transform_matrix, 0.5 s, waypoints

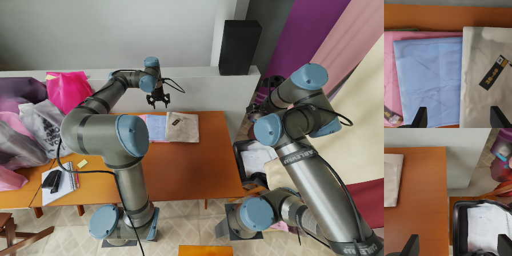R 371 -364 409, 43 0 -90, -1 -100 -1, 88. L 638 138 218, 0 0 -100, 6 -100 0, 72. Camera -101 -34 919, 62 -3 -78, -4 -100 0
right matrix: 0.902 -0.015 0.432 0.371 -0.017 -1.000 0.002 -0.364 0.432 -0.009 -0.902 0.409; gripper: 0.088
left matrix: 0.998 0.055 0.000 0.638 0.055 -0.998 0.000 0.138 0.000 0.000 -1.000 0.218; gripper: 0.072

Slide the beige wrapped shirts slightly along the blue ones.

left matrix: 0.998 0.055 -0.002 0.637 0.055 -0.998 0.003 0.138 -0.002 -0.003 -1.000 0.275; gripper: 0.088
